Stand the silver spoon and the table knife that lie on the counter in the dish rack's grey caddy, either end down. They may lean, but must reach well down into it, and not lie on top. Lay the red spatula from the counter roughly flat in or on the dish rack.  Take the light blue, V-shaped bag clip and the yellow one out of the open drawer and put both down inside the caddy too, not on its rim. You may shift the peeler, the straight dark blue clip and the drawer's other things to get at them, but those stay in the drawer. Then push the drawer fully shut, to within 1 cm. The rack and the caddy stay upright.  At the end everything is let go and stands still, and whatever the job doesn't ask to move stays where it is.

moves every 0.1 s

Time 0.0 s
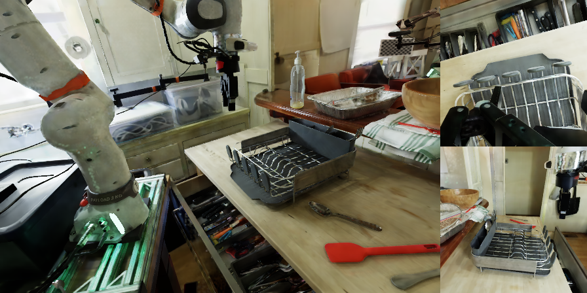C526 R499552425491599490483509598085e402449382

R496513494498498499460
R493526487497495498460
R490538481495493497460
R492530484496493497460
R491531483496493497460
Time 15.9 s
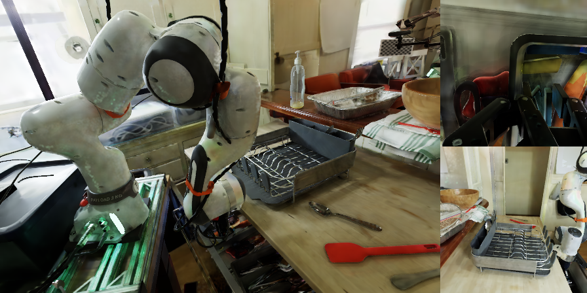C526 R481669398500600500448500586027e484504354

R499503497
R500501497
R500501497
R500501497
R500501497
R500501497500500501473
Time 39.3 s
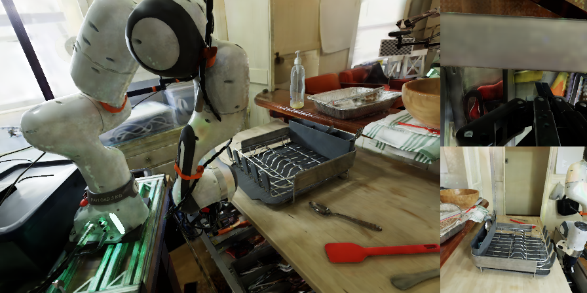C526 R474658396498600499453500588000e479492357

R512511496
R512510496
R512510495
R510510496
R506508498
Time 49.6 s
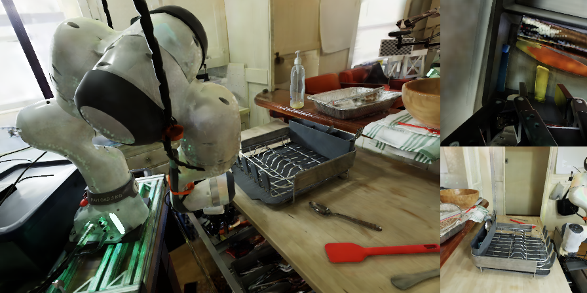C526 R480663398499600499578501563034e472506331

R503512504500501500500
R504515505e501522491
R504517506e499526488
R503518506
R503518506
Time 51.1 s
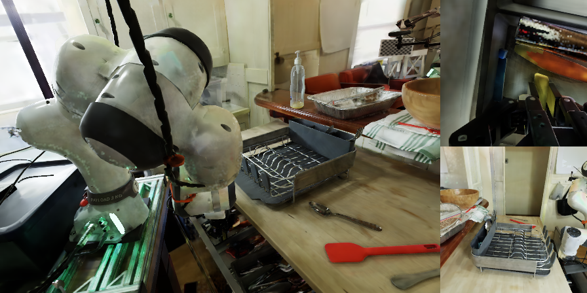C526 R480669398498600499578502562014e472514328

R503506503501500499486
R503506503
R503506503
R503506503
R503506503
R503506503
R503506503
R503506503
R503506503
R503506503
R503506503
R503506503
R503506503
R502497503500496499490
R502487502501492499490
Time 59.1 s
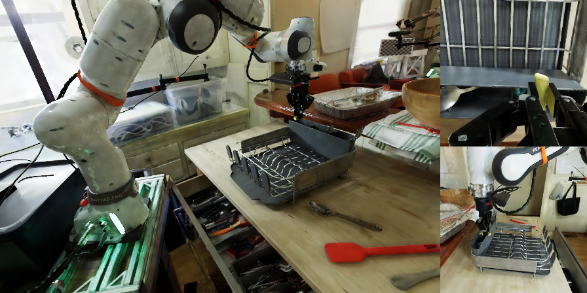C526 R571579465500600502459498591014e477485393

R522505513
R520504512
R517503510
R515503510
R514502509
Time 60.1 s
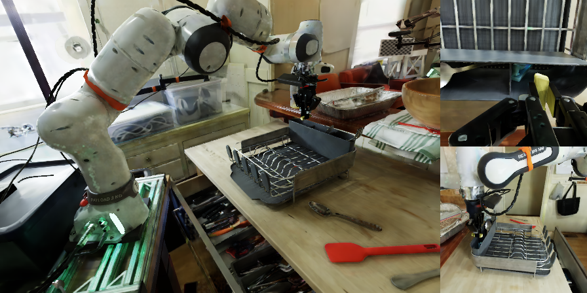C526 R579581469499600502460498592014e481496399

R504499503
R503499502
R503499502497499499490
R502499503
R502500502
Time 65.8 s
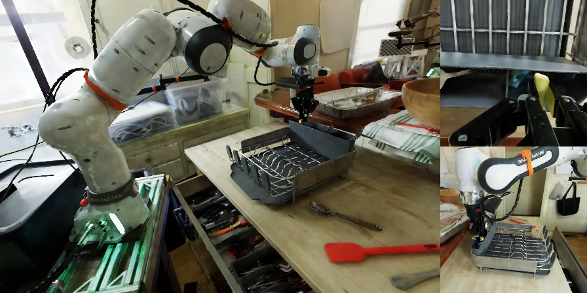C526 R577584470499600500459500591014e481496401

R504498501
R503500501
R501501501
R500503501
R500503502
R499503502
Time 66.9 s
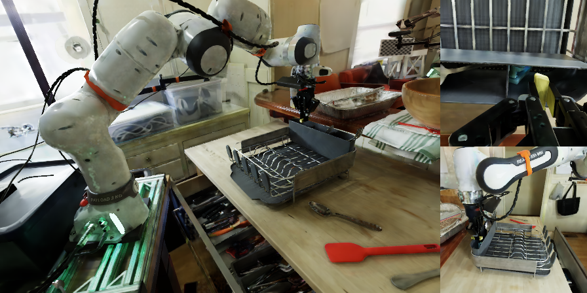C526 R578584470499600500459500591014e482497401

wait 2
R498503500
R498506500
R497508500
R496509500500500501490
R496510500
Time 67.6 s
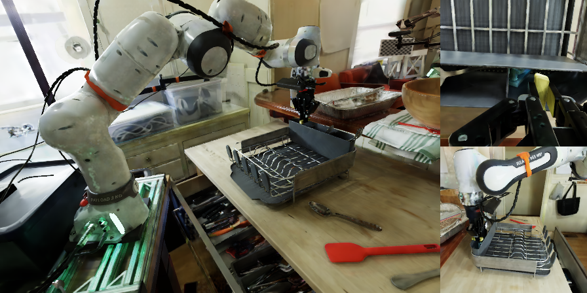C526 R578586470498600499459500591014e482498401

R496509500
R497510500
R498510500501500501490
R498509500
R499510501
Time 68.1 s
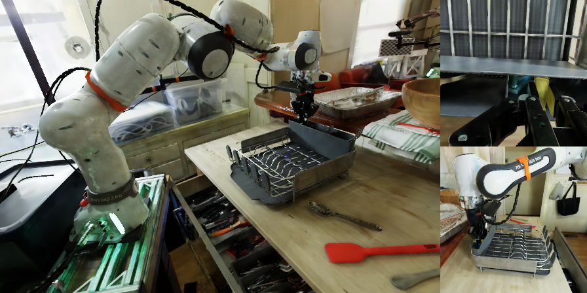C526 R577589469497600499458500591014e483499402

R500510501
R500509502
R501510502
R502510503
R502510503
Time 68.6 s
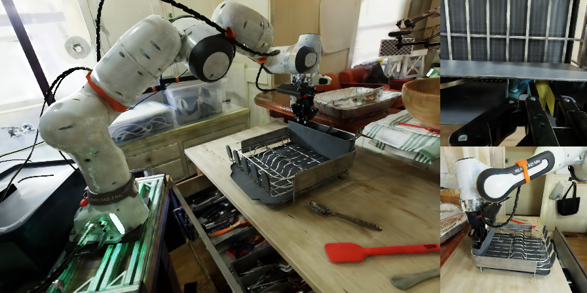C526 R576592469496600499459500591014e483501402

R502511503
R502511503
R502510503
R502508503
R502505503
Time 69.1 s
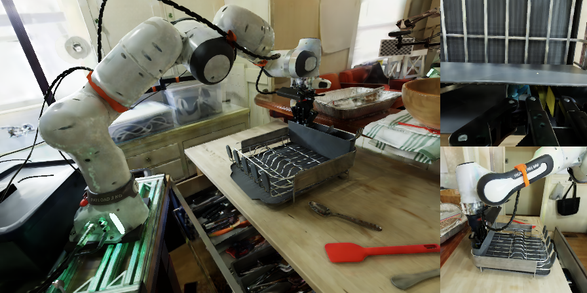C526 R576595469495600499459499591014e483502402

R502503502
R502501502
R502501502
R501501502
hold
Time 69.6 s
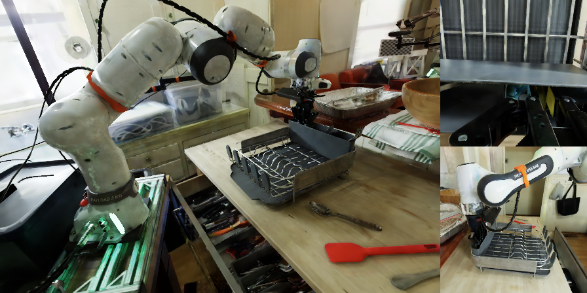C526 R577596470497600500459499591014e484502402

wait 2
R500499498
R500498498
R500498498
R500498498
R500498498
R500498498
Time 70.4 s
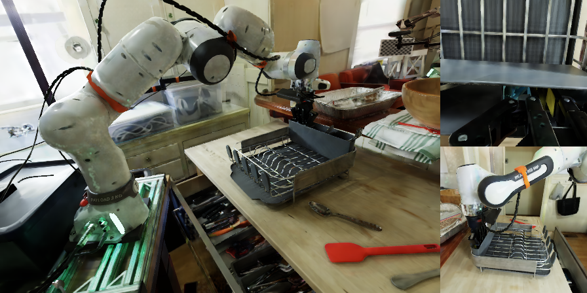C526 R577596470497600500458499591014e484502402

R500498498
R500498498
hold
hold
hold
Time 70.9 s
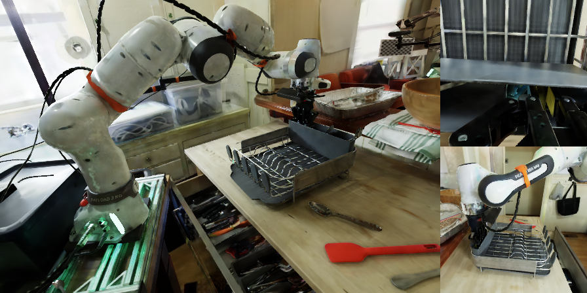C526 R577596470497600500458499591014e483501401

hold
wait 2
R499501500499500500514
R499501500499500500510
R500500500499500500510
hold
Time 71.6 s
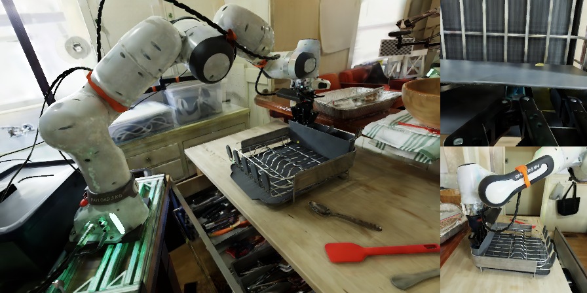C526 R577596470497600500458499591024e483501401

hold
hold
hold
hold
hold
hold
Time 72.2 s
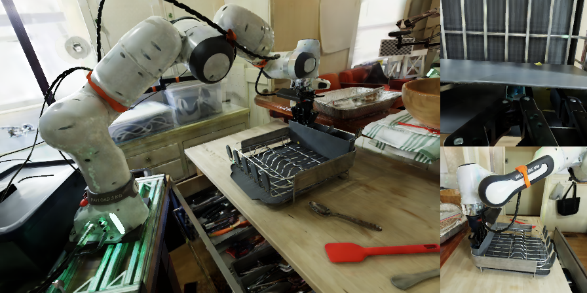C526 R577596470498600499458499591024e483501402

hold
hold
hold
hold
hold
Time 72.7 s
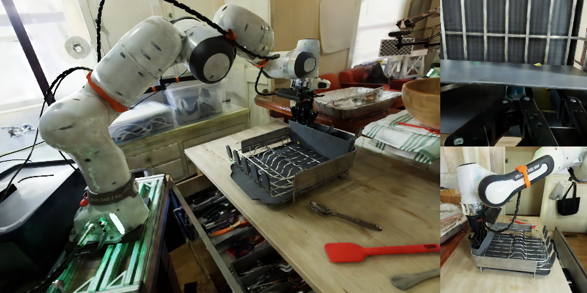C526 R577596470497600499458500591024e483501402

hold
hold
hold
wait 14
R500482500
R499465500
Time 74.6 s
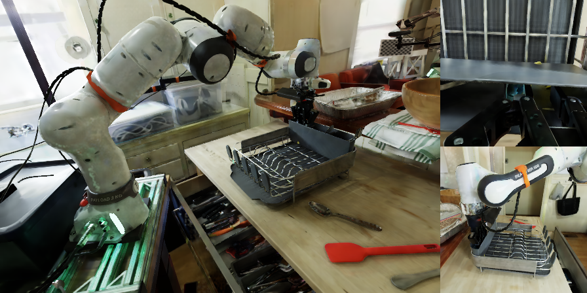C526 R577595470498600499459500591024e483501402

R495454490
R489449480
R481459467501500501500
R474472456502501502500
R469483449
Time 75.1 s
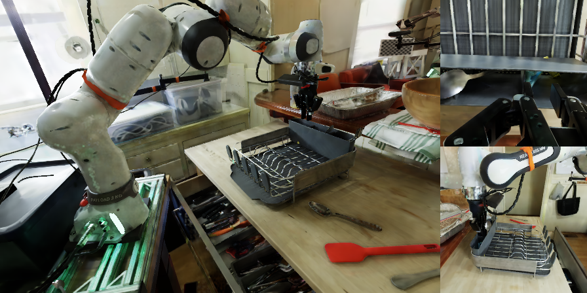C526 R578581462499600498461501592024e480492397

R471491459
R472494459502500501507
R472496459502501500507
R473496455502501500506
R475496462
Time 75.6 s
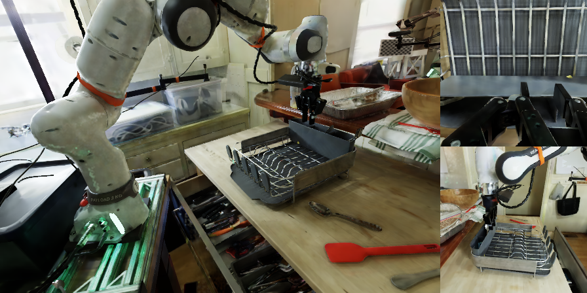C526 R574579447498600498463501593031e476482388

R478496459502501500500
R480497458502502499500
R482498454502502499500
R483499462
R484499460503502499500
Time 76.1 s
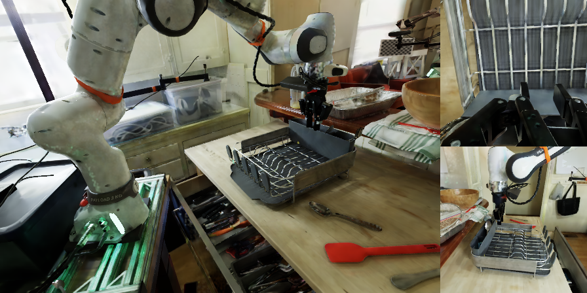C526 R573579432499600498467502594031e471476381

R484500458503502499500
R485500453503503499500
R485500461502502499500
R487500460502502499500
R488501459502502499500
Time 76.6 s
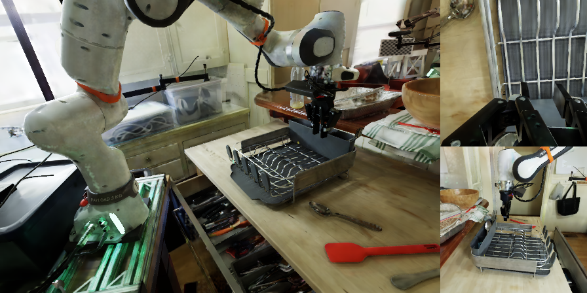C526 R573580417500600499471501596031e468473375

R489501455502503499500
R489501462502502499500
R490501462502502499500
R492502461502502498500
R494503457502502498500
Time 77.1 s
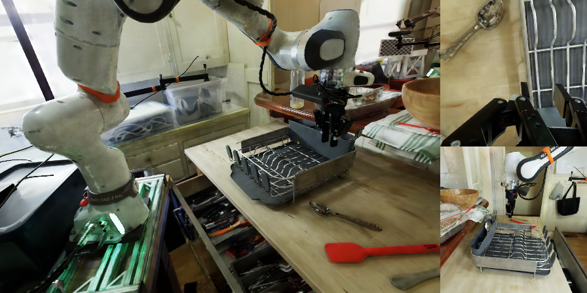C526 R574581402500600499475502597031e466471371

R493502465502502499500
R494503464502501499500
R497504464503501499500
R500505460503501499500
R499505468503501499500
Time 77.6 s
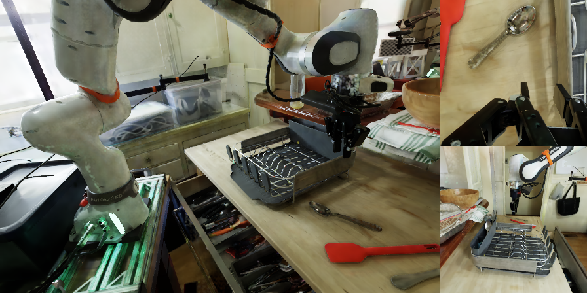C526 R576582386501600498477502597031e466471367

R503506468503501499500
R507508468503501498500
R512509464504501498500
R511509471504500499500
R514510469504500499500
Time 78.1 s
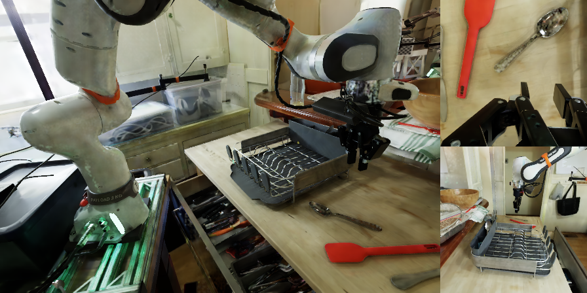C526 R579584372501600497479503598031e467473363

R516511468504500499500
R517512463504501499500
R514510470504500499500
R514510468504500500500e510515489
R515510467503500500500e511517489
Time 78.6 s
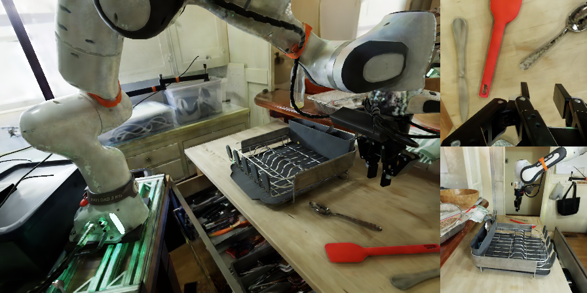C526 R584587358503600498481503598031e470479359

R516510463503500500500
R513508472503500500500
R514510471504500501500
R515512469504501501500
R517513464504501500500
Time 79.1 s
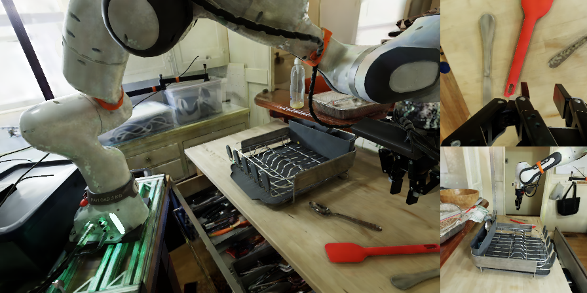C526 R590590345503600497482504598031e474485355

R513511472504501500500
R514517473504500500500
R515522473504500500500
R515523474504500500500
R516531476504500500500
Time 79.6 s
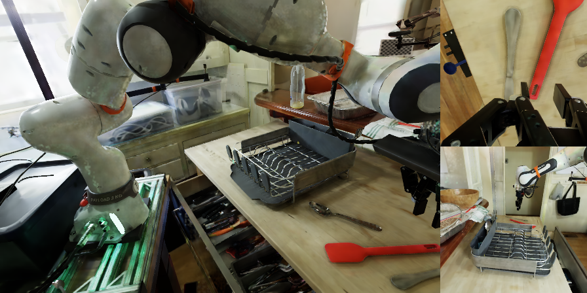C526 R595596334503600497483503599031e479495352

R516536479504500500500
R515536482504500500500
R512527488503500499500
R511523491
R509519493
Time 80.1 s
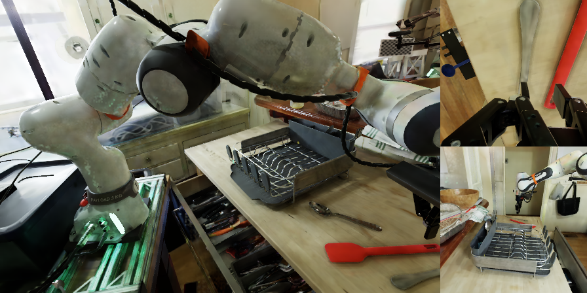C526 R598606329502600499484501599031e483506350

R509516494
R507516494
R506514494
R505512494
R504511494
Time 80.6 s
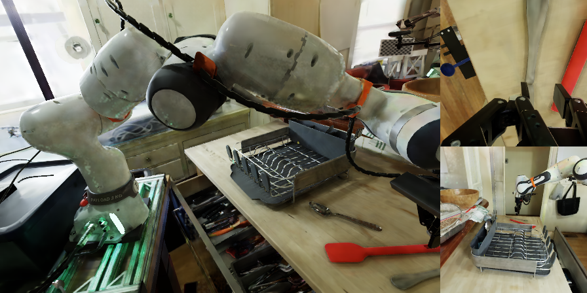C526 R600612327503600499484501599031e485512350

R504510494
R503510495
R503508495
R502506496
R501503497
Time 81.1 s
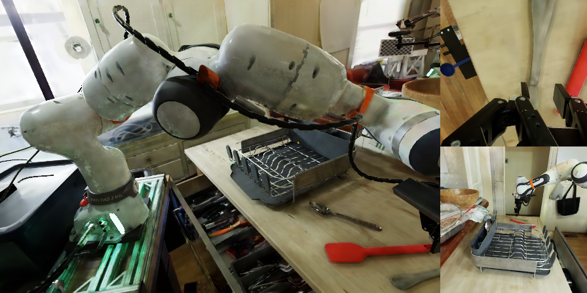C526 R602615326503600500484501599031e486517350

R500502497
R499501498
R499501498
hold
hold
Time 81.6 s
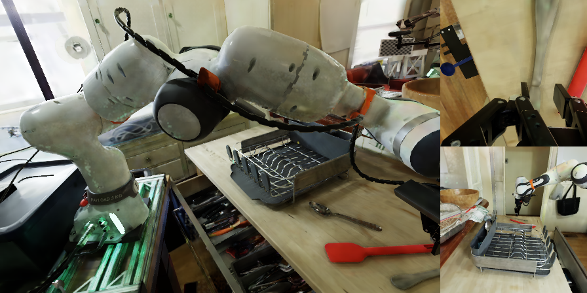C526 R602615325503600499483501599031e486517350

hold
hold
hold
hold
hold
hold
